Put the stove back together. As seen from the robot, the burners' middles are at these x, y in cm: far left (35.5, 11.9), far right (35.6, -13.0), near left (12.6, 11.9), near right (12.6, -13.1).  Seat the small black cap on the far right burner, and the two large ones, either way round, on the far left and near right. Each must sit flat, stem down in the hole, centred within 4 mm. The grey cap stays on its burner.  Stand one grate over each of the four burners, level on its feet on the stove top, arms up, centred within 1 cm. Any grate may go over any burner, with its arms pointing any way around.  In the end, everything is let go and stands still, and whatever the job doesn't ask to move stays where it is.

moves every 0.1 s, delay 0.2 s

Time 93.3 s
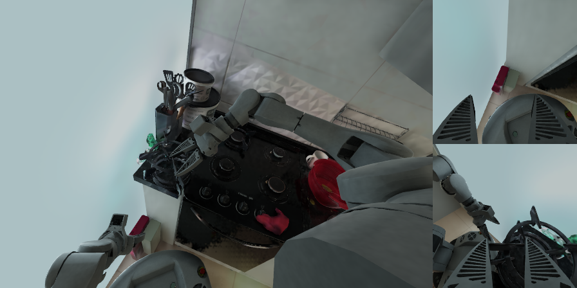C544 R490633346438573472460501592072e602566309 L453714310498591542600500505119e448604199 E474548

R499497501
R500498501
hold
hold
hold
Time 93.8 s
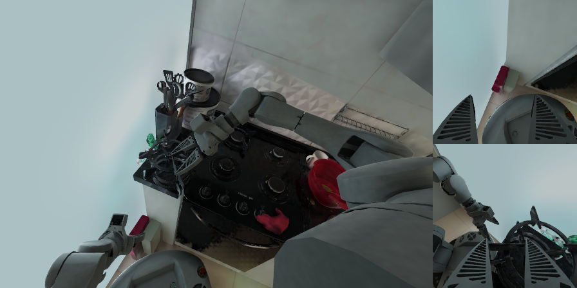C544 R490632347438573473460500592072e603566309 L453714310498591542600500505119e448604199 E474548

R500499500500501500490e501500499
R501499499499503500490e503502495
R504500497498505500490e505504490
R507501495497507500490e508505486
R511503492496508500490e511505482
R515505490495509499490e512505479
R519506489494510498490e513503478
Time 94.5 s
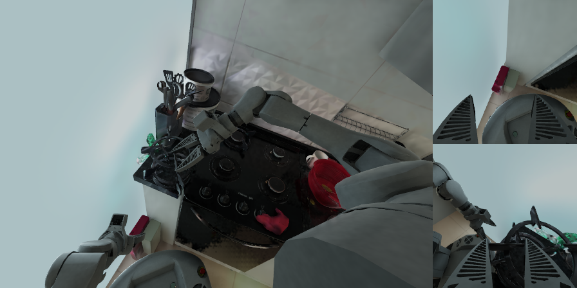C544 R491628348434572478469500595072e605566305 L453714310498591542600500505119e448604199 E474548

R521506488494510497490e514501477
R523507488495509496490e514499478
R522508488496508496490e513498479
R520508489496507497490e511497482
R516507489496505497490e509497486
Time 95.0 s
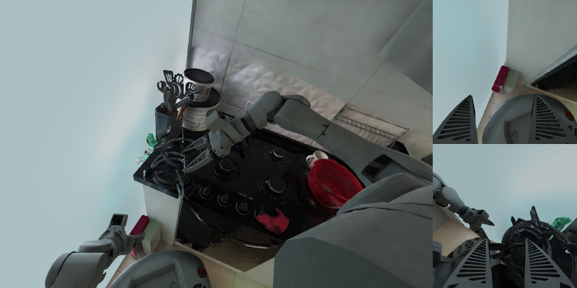C544 R500626347433573486485506599072e611567296 L453714310498591542600500505119e448604199 E474548

R511507491498503497490e505497492
R505504495e503499496
R502503497
R501502499
R501502499
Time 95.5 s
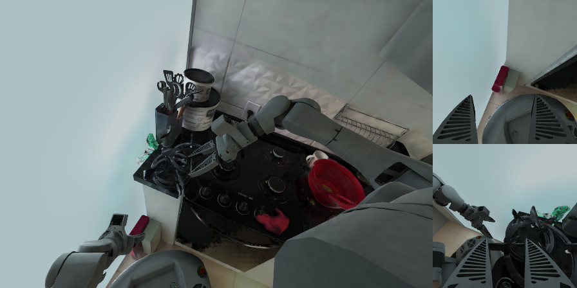C544 R505628344434574487491509599072e614566291 L453714310498591542600500505119e448604199 E474548

R501502499
hold
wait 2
R505499517501504501490e499503499
R521497561505516502490e496511495
R553496610509531503490e494520488
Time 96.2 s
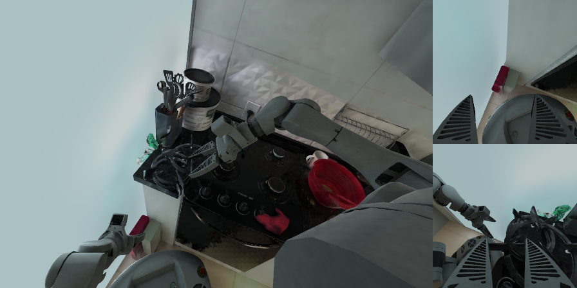C544 R505628346434574488492509599072e613567290 L453714310498591542600500505119e448604199 E474548

R598501634509544502490e491527481
R571507578504529501490e494519486
R597518563501533502490e494519482
R653528567500546502490e492523476
R617529541499533500490e494516483
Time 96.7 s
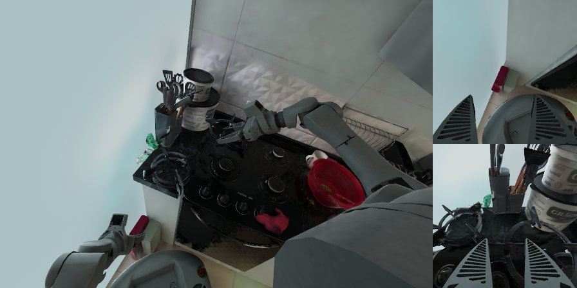C544 R541626396438570535547497588072e610575285 L453714310497591542600500505119e448604199 E474548

R605541505495528502490e494515483
R622541497495532501490e493514482
R605541489494527500490e495511485
R537523487496510501490e497505493
R507505497
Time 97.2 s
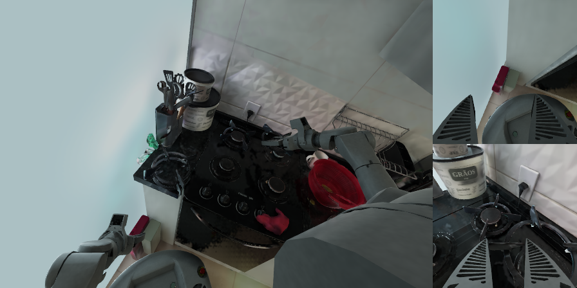C544 R606644406469573561589500546072e608582277 L453714310498591542600500505119e448604199 E474548

hold
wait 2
R500505501
R500511501
R499515501
R499514502
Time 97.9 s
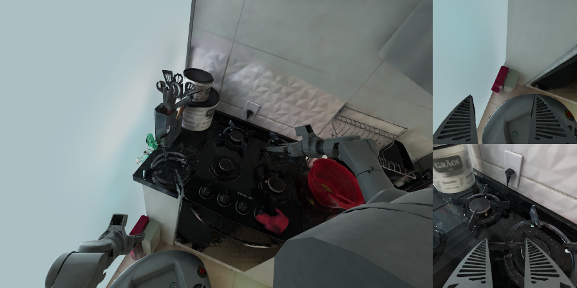C544 R608647405470574560590500544072e607584275 L453714310498591542600500505119e448604199 E474548

R499513503
R498512503
R498508503
R498506502
R499504502
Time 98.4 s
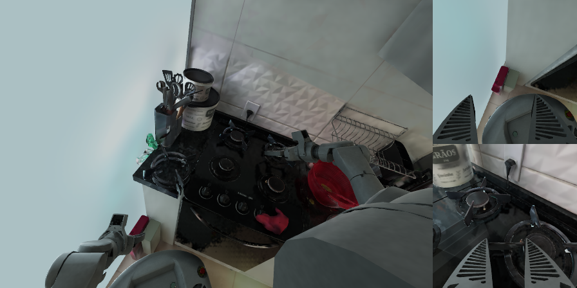C544 R608654405470574560590500544072e605585276 L453714310498591542600500505119e448604199 E474548

R498503502
R498502502
R498501502
R498501502
R498502502
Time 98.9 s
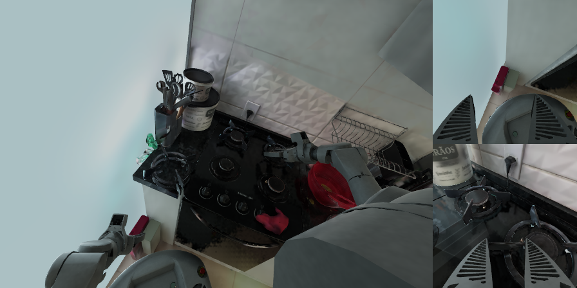C544 R608655406470574560590500544072e604586276 L453714310498591542600500505119e448604199 E474548

R498501502501500500522
R498501501501500500522
R498500500500499500517
hold
hold
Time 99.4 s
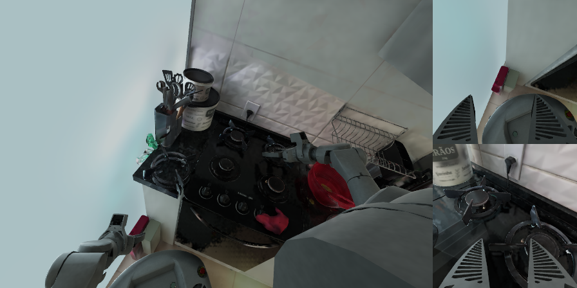C544 R608655406470573561590500544091e604586276 L453714310498591542600500505119e448604199 E474548

hold
hold
R499495500
R500489500
R501485500
R500485498
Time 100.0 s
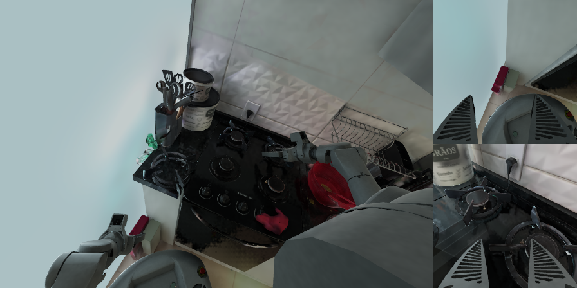C544 R607653407470573561589499545091e605586276 L453714310498591542600500505119e448604199 E474548

R500487498
R500491498
R501493499
R501495499
R500498499
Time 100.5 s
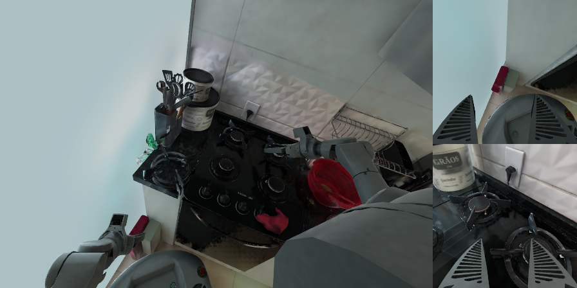C544 R607648407470573561589499545091e606584276 L453714310498591542600500505119e448604199 E474548

hold
hold
hold
hold
hold
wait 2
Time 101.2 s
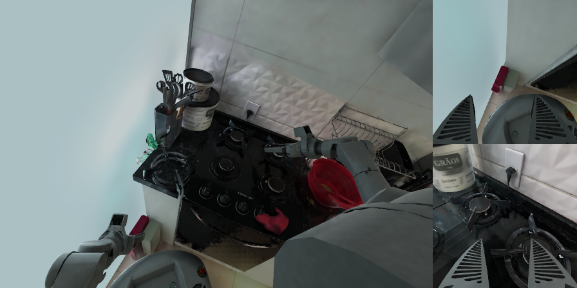C544 R607647406470573561589500545091e606584276 L453714310498591542600500505119e448604199 E474548

R498499501e500500499
R492498505502500500500e500501499
R483496511503499499500e499501499
R471495514504497498500e499501500
R462491518506497498500e499501500
R453488520507496498500e498502500
R444488519508496498500e498502500
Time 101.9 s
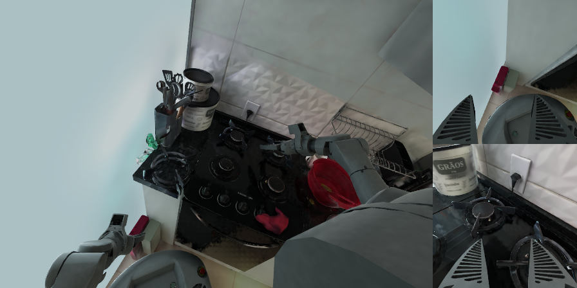C544 R597645411470571564588496546091e606584275 L453714310498591542600500505119e448604199 E474548

R436485517508496499500e498502500
R431485511507496500500e499501501
R427485505507496501500e499501500
R425487497506497502500e499501499
R423488489505497503500e499501499
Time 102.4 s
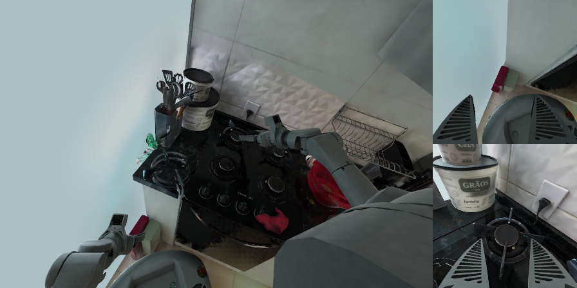C544 R565640417466563570585490551091e606585275 L453714310498591542600500505119e448604199 E474548

R425490481504497503500e499501499
R428491474502498503500e499501499
R433493467501498503500e500501499
R440495462500498503500e500500499
R447498458498499503500e501500498
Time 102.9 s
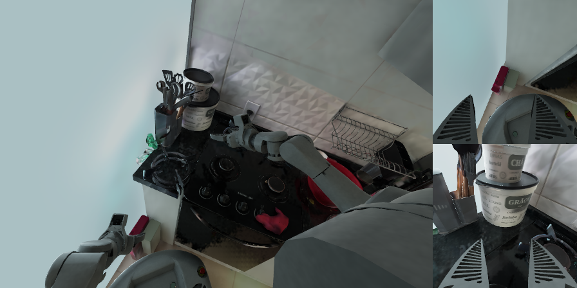C544 R528638404461559571584492553091e605586274 L453714310498591542600500505119e448604199 E474548

R454500456497499502500e500500499
R461499457497499501500e500500499
R468498460497499501500e500500500
R475499465497499501500e501500500
R482500471497500501500e501500500
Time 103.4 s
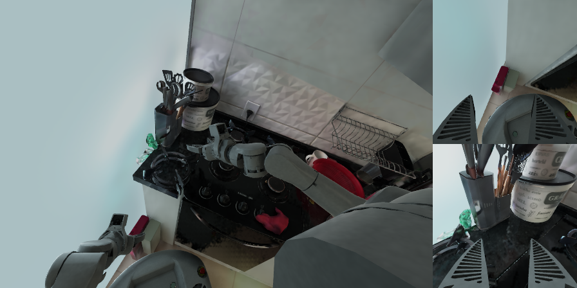C544 R507639381458562566584498555091e606586272 L453714310498591542600500505119e448604199 E474548

R487499479e500500500
R492497489499500500500e500500501
R496498496e499500502
R498498500
hold
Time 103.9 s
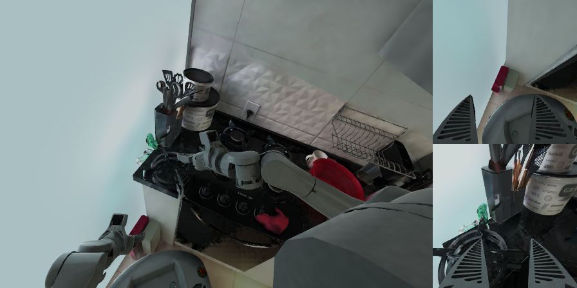C544 R501640372458565564584500555091e606585272 L453714310498591542600500505119e448604199 E474548

hold
hold
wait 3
R500506500
R500512500
R501514501500502501500
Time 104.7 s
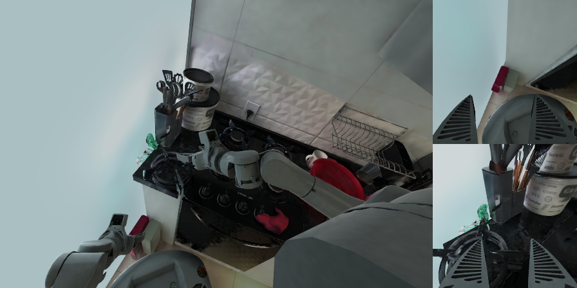C544 R501640371458565563583500555091e606586272 L453714310498591542600500505119e448604199 E474548

R501513501
R501512500
R501507501
R501505500
R500506500
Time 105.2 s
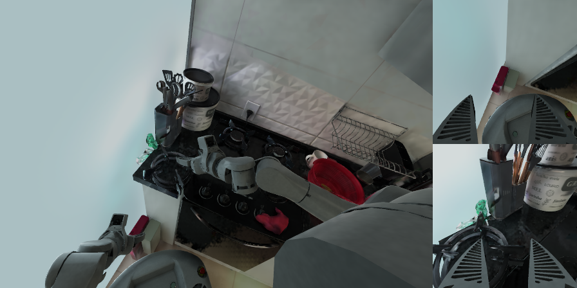C544 R501646372459565564584500554091e605587270 L453714310498591542600500505119e448604199 E474548

R500505500
hold
hold
hold
hold
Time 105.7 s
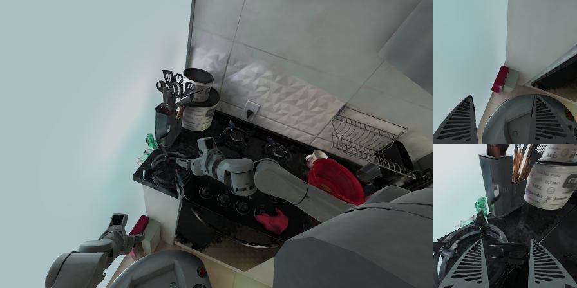C544 R501647371459565564584500554091e605587270 L453714310498591542600500505119e448604199 E474548

R500500500500500500464
R500500500500500500464
R500500500500500500483
R500500500500500500484
R500500500500500500484
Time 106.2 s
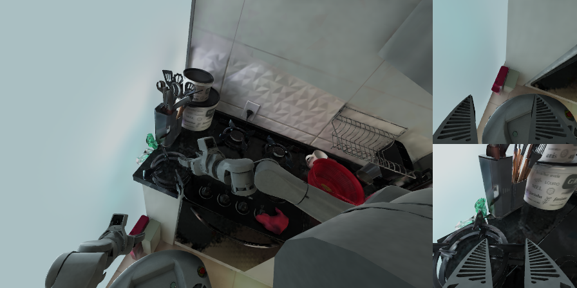C544 R501647372459565564584500554072e605587270 L453714310498591542600500505119e448604199 E474548

R500500500500500500484
R500497500
R500494500
R501489500
R500484501
R500483501
R500483501
R500483502
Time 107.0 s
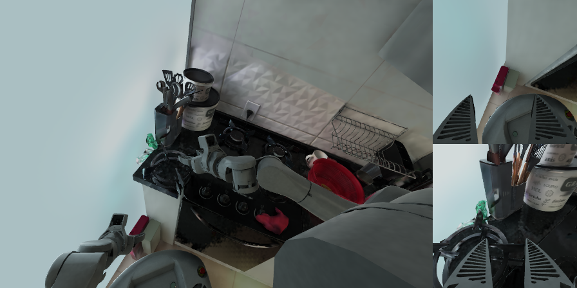C544 R501643371459565564584501554072e605586271 L453714310498591542600500505119e448604199 E474548

R499489501
R499494502
R500496503
R500496503
R500496502
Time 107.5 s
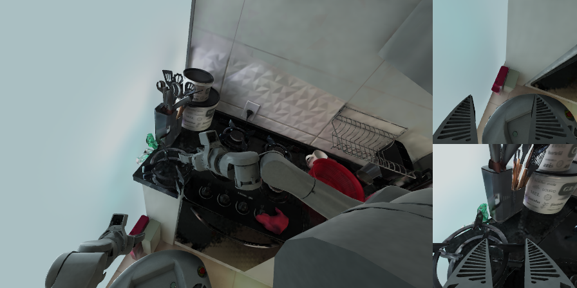C544 R501640371459565564584501554072e606586272 L453714310498591542600500505119e448604199 E474548

R500496502
R499497502
R500498501
hold
hold
hold
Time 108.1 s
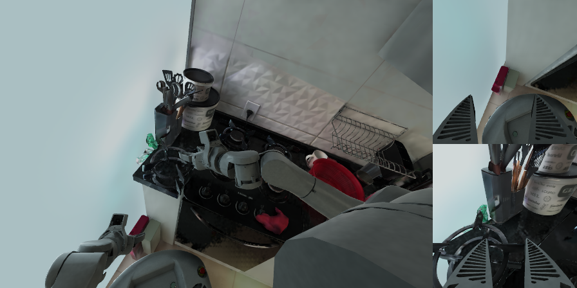C544 R501639372458565564584500554072e606586272 L453714310498591542600500505119e448604199 E474548

hold
R503501502e500501498
R512503509500502501490e502499493
R525506516500503502490e506497486
R540508522499504503490e509494480
R555511523499504502490e511492475
R568514520499504501490e514489472
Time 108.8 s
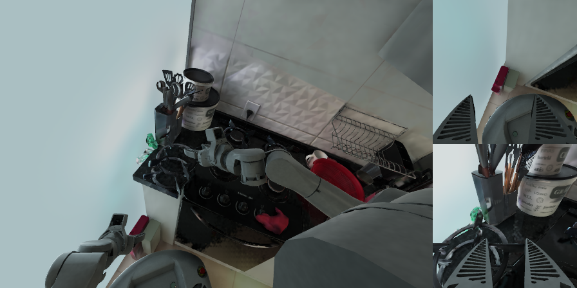C544 R510638379459563566586502551072e608584268 L453714310498591542600500505119e448604199 E474548

R577514515498504500490e515485471
R582512509498504499490e515483472
R580509504498503498490e514482473
R572508498498502497490e512483477
R558505495499502497490e510486481
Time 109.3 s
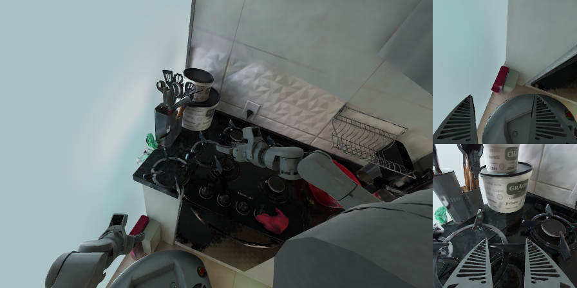C544 R548640389463563569589502546072e614578256 L453714310498591542600500505119e448604199 E474548

R535504494e506490487
R514504495e502496495
R503502498
hold
hold
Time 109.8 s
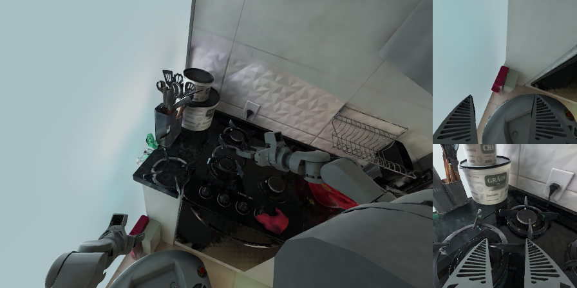C544 R564641388466565568590500545072e618573250 L453714310498591542600500505119e448604199 E474548

hold
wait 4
R501506501
R500512501
R498516500
R498513502
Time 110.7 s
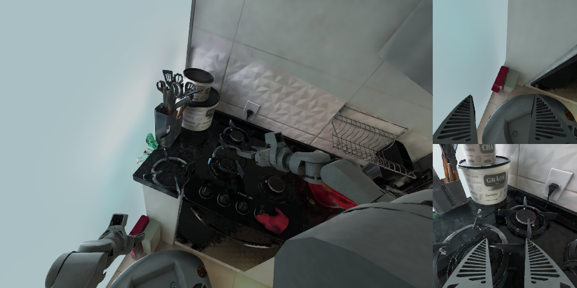C544 R565644388466565568590500544072e617574250 L453714310498591542600500505119e448604199 E474548

R498507502
R498507502
R497511502
R498514502
R498511503
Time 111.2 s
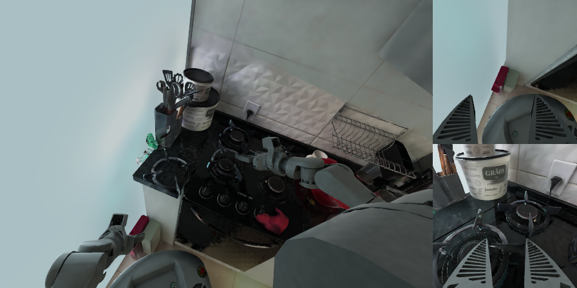C544 R565650388466565568590500544072e616575250 L453714310498591542600500505119e448604199 E474548

R498507502
R497505502
R497505501
R498504501
R498503501
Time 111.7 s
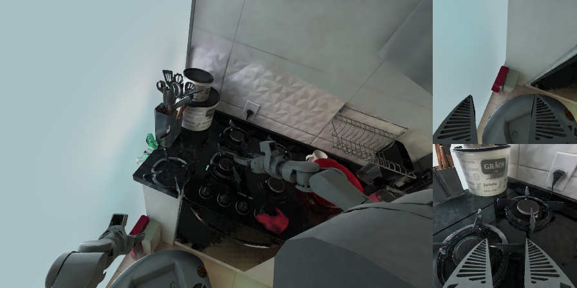C544 R565654388466564569590500544072e615577251 L453714310498591542600500505119e448604199 E474548

R497502501
R497501501
R498501501
R498502500
R497501500500499500522
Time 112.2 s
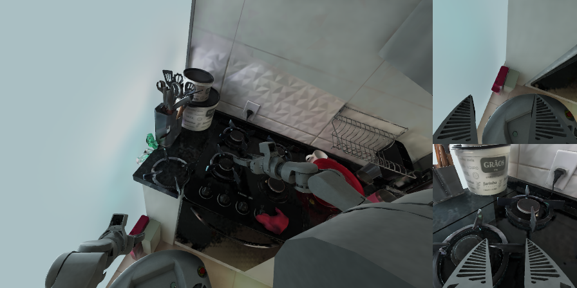C544 R565655389466564569590500544072e615577251 L453714310498591542600500505119e448604199 E474548

R497501500499499500522
R498501500499500500517
R499502499
R500502499
R499502498
